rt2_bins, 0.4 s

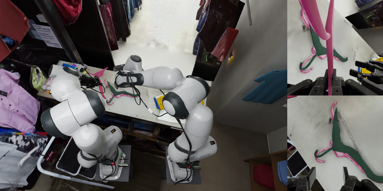R 482 212 172, 2 40 -92, 53 -78 -33, 56. L 464 352 223, 27 -57 -78, 24 -74 63, 9. Camera -171 -3 1184, 50 3 -87, 3 -100 -1

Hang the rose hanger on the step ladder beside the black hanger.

0 142 149 115 101 125 141 93 110 161 135 130 141 138 254
